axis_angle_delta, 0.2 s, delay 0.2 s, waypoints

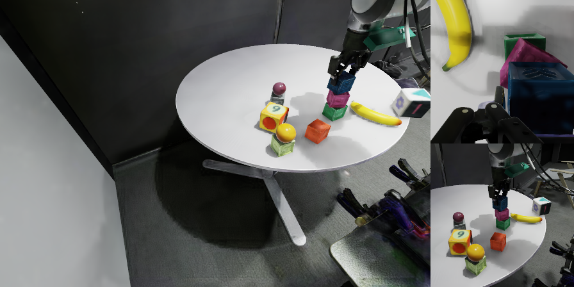R 562 -102 141, 0 1 -100, 10 99 1, 65. Camera 142 540 540, 66 -24 -71, -42 -90 -9

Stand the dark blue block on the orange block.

position: 0.0 0.1 -0.1; rotation: -0.87 -0.37 -0.33 0.6; gripper: 1.4
